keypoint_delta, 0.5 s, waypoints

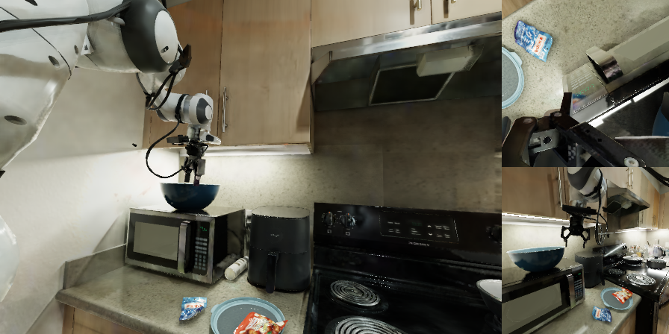R -235 16 795, -11 99 7, -64 -13 76, 86. Camera 424, 0 -7 100, 100 -3 0

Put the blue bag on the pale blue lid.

R526658410552492542488512416
